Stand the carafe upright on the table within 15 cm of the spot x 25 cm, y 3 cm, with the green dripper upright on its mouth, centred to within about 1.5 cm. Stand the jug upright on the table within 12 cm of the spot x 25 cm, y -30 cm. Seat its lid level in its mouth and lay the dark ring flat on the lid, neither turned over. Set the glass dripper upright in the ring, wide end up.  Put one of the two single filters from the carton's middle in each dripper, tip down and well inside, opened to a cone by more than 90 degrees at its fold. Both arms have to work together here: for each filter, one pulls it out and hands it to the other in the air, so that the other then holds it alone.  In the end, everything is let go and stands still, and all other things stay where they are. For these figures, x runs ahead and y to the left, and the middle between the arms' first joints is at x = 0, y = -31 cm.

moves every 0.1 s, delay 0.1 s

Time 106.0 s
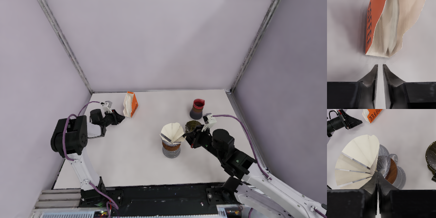C550 R522653333440526575576546545000 L429696390545532583586461468009

R501510500
R501511500
R501508500
R501504500
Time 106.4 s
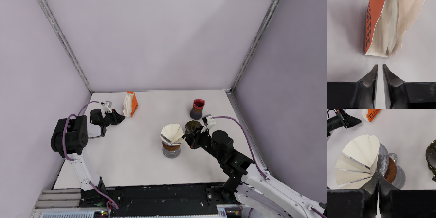C550 R522656333440526575576546545000 L429696390545532583586461468009

hold
hold
R501502500
R501502500
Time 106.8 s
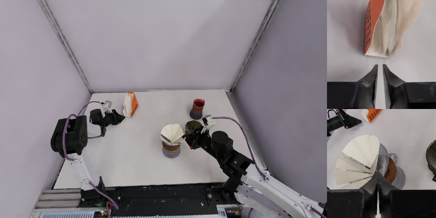C550 R522656333439525576576546546000 L429696390545532583586461468009

R501502500
hold
hold
R501500500500500500514
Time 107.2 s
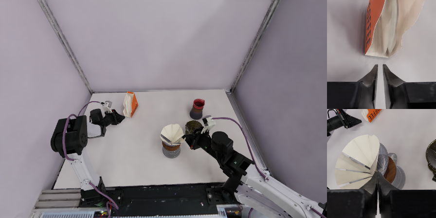C550 R522656333439525576576546546000 L429696390546532583586461468009

R501500500500500500509
R501501500500500500508
hold
hold
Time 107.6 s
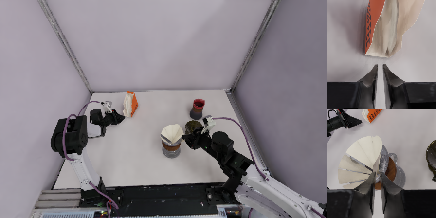C550 R522656333439524576576546546009 L429696390546532583586460468009

hold
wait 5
R502497494 L504500505501498503500
R505495487 L507501509502497505500
R508485480 L510502513503495508500
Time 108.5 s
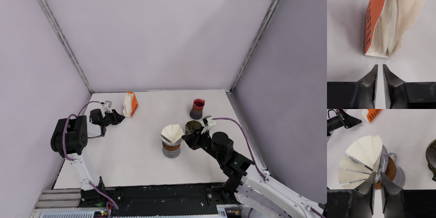C550 R523656332439524576576547546009 L429695391545532583586461468009

R510479476 L511503516504494509500
R510473488498501494540 L508504513503495508500
R510464502499502490540 L501505510502495506500
R510475522500502487540 L496505507502495504500
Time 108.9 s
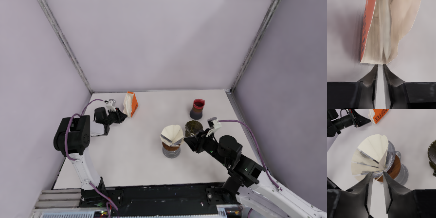C550 R524647327437521575574546549033 L433695394542532585589466469009

R509495536500501483539 L496505505501496503500
R509510543500499481535 L498505504501497502500
R503507527500496486521 L499505503501498502500
R502496526504494490500 L500504503
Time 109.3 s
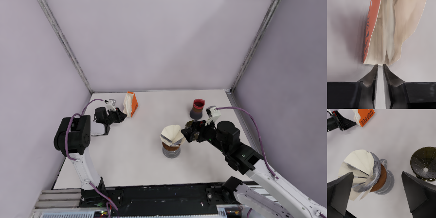C550 R528648338446532578583535543084 L432696394539533586590468471009

R504490529506494492500 L501501502
R508487539508494492500 L501499501
R504487532507495494500 L501498501
R505490530507494494500
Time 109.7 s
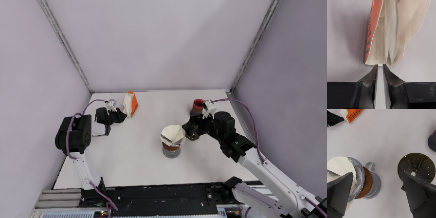C550 R531651348448538577586527544085 L431696395538533586591469472009

R507490529507493494500
R512489539508494493500
R510489531507495495500
R510492529507494495500
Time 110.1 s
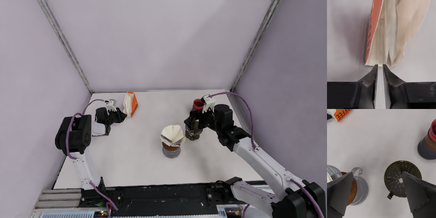C550 R535654358450541576586520546085 L431696395538533587591470472009

R512492529508494495500
R518493537508494494500
R512493530506495496500
R514493528507494496500
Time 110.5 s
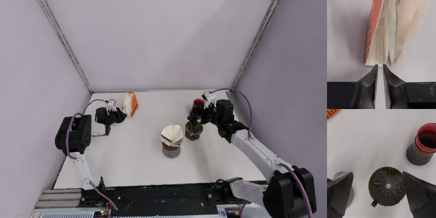C550 R541657367451542576586514548085 L431696395538533587591470472009

R516493527507494496500
R523495533508494495500
R517495527506495496500
R517496525506494496500
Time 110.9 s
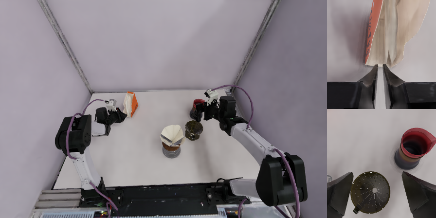C550 R548660375451542576586510550085 L431696395538533587591470472009

R517496524507494497500
R522496527508494497500
R521498524506496497500
R516496519506495497500
